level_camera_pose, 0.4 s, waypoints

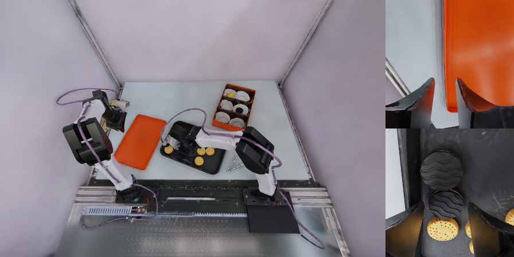R -42 825 320, -28 96 8, 26 0 97, 55. L -422 771 459, 8 97 24, 96 -1 -30, 28. Camera 857, -2 86 51, 100 3 0
R489706330472596508526500597055 L395693365508597524596499470028

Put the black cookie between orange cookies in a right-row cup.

R491709330472596507526500597056 L395693365508597524596499470026
